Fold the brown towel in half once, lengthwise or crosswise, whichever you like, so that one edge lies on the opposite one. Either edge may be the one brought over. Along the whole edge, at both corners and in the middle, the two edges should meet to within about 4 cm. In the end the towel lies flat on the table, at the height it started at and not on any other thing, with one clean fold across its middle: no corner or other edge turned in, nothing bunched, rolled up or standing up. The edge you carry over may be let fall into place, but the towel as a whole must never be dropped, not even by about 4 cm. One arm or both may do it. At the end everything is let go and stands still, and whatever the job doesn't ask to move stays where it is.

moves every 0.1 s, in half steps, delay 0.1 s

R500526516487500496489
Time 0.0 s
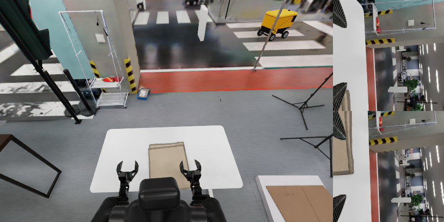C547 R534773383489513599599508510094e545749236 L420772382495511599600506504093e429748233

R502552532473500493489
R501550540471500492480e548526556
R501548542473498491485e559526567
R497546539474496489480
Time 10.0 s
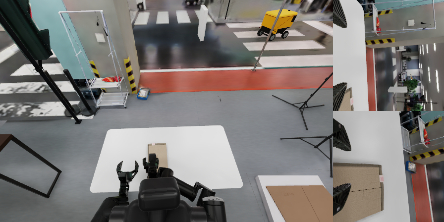C547 R462774386482557580598517510067e551751303 L420772382495511599600506504093e429748233

R506474501
hold
hold
hold
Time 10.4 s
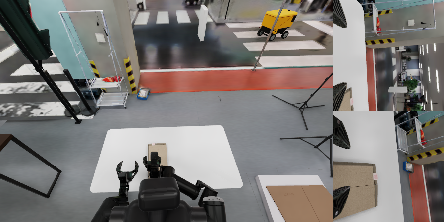C547 R463771386482556581598517510070e553750304 L420772382495511599600506504093e429748233

hold
hold
hold
hold
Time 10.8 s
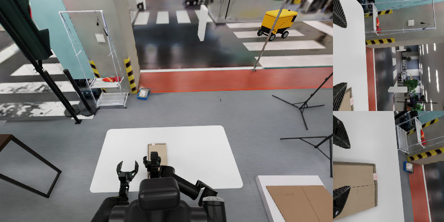C547 R463771386481556580598517510070e553750304 L420772382495511599600506504093e429748233

hold
hold
hold
hold
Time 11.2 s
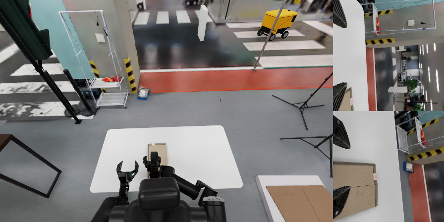C547 R463771386481556580598517510070e553750304 L420772382495511599600506504093e429748233

hold
hold
hold
hold
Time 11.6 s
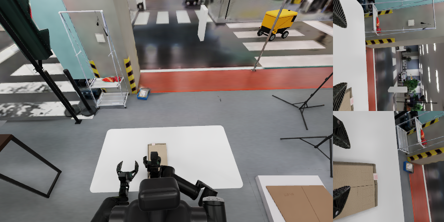C547 R463771386481556580598517510070e553750304 L420772382495511599600506504093e429748233

done
